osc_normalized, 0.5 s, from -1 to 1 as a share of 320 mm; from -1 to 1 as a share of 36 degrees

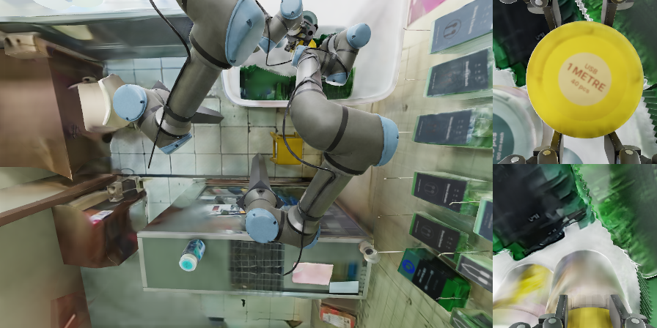R 677 -5 200, -6 21 -97, -96 -28 0, 41. L 645 99 192, 13 -22 -97, -96 -27 -7, 40. Camera 242 -41 1257, -18 -10 -98, 70 -71 -6

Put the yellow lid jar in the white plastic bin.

[-0.002, -0.001, -0.051, 0.000, 0.000, 0.000, 0.08, 0.000, 0.000, -0.049, 0.000, 0.000, 0.000, 0.09]
